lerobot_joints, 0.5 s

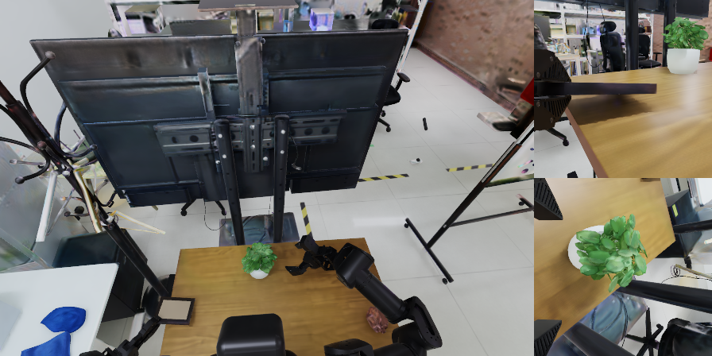R joints -25 -64 18 -127 -53 58 29, 469 -167 185, 38 60 -70, 87 -50 4, 108. L joints -47 103 -110 -100 -35 -14 54, 287 418 47, 82 -51 -26, -22 14 -97, 15. Camera -70 -36 1243, 70 -4 -71, -6 -100 0
{"right_j1.pos": -25.1, "right_j2.pos": -64.4, "right_j3.pos": 17.5, "right_j4.pos": -127.5, "right_j5.pos": -52.9, "right_j6.pos": 58.0, "right_j7.pos": 29.5, "right_grip.pos": 100, "left_j1.pos": -47.3, "left_j2.pos": 102.8, "left_j3.pos": -109.6, "left_j4.pos": -99.8, "left_j5.pos": -34.9, "left_j6.pos": -13.6, "left_j7.pos": 53.8, "left_grip.pos": 14}

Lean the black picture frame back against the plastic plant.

{"right_j1.pos": -25.1, "right_j2.pos": -64.4, "right_j3.pos": 17.5, "right_j4.pos": -127.5, "right_j5.pos": -52.9, "right_j6.pos": 58.0, "right_j7.pos": 29.5, "right_grip.pos": 100, "left_j1.pos": -47.2, "left_j2.pos": 116.7, "left_j3.pos": -101.2, "left_j4.pos": -114.2, "left_j5.pos": -31.8, "left_j6.pos": -19.6, "left_j7.pos": 41.1, "left_grip.pos": 0}
